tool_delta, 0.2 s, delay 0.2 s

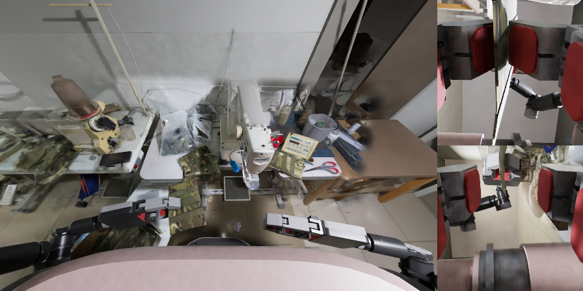R 170 570 125, -97 10 21, 10 99 -2, 57. L -144 588 192, 98 -2 21, -3 -100 2, 6. Base. Camera 750, 0 77 64, 100 0 0

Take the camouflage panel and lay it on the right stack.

R474493540500480497502 L460514577496471500499 B500500500
